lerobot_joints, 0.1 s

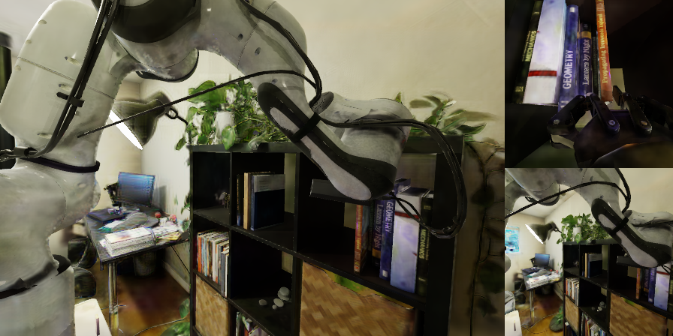R joints -38 20 -1 -102 -107 210 86, 656 -270 215, 79 -3 -61, 4 100 1, 35. Camera 12 -453 327, 72 69 -7, 69 -72 2
{"j1.pos": -38.2, "j2.pos": 19.7, "j3.pos": -0.7, "j4.pos": -102.0, "j5.pos": -106.9, "j6.pos": 210.4, "j7.pos": 86.0, "grip.pos": 40}

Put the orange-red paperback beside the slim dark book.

{"j1.pos": -38.7, "j2.pos": 19.4, "j3.pos": -1.1, "j4.pos": -101.6, "j5.pos": -108.2, "j6.pos": 212.7, "j7.pos": 86.3, "grip.pos": 42}
